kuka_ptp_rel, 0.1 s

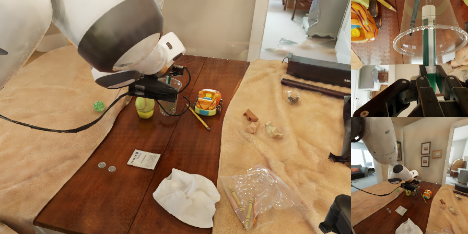R joints -51 51 58 -126 21 210 -61, 710 24 147, 76 23 -61, -27 96 2, 18. Camera -34 -444 595, 70 41 -58, 51 -86 0

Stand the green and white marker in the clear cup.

PTP_REL {A1 0.39, A2 0.03, A3 -0.72, A4 0.01, A5 -1.05, A6 0.15, A7 0.99}
GRIP(0.0)
